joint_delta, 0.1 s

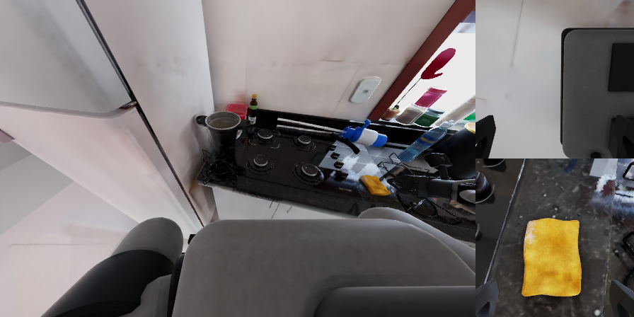R joints 40 51 74 -117 34 58 -48, 348 -586 105, 71 -6 -70, -7 -100 1, 81. L joints 48 31 4 -107 14 42 0, 164 265 -324, 18 1 -98, 0 -100 -1, 89. Torso joints 696. Base. Camera 60 61 527, 70 -2 -72, -1 -100 2

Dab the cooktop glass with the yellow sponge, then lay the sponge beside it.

R504500504498501503497501 B500500500
